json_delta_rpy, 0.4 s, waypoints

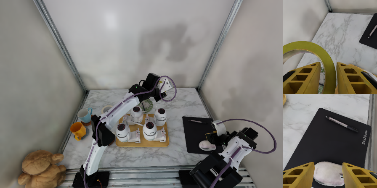R 200 -422 139, 66 12 -74, 25 -96 7, 41. L 414 -136 303, 54 -61 -58, -84 -42 -34, 22. Camera -116 -2 841, 69 1 -72, -1 -100 -2

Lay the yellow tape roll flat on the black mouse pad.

{"right": {"position": {"x": 1.1, "y": 14.3, "z": 8.4}, "rotation": {"roll": 2.5, "pitch": -0.6, "yaw": 8.7}, "grip": 0.43}, "left": {"position": {"x": -40.4, "y": -45.0, "z": -5.9}, "rotation": {"roll": 0.1, "pitch": 1.6, "yaw": -10.7}, "grip": 0.00}}
